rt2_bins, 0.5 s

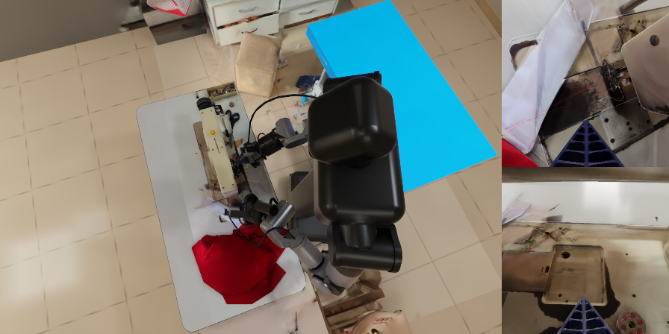R 352 -120 33, 81 37 -46, 42 -91 1, 0. L 312 77 63, 52 -25 -82, 0 -96 29, 0. Camera 260 203 1123, 2 -27 -96, -100 -5 0

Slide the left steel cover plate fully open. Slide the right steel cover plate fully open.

0 127 149 126 133 115 128 255 133 117 114 128 128 128 255
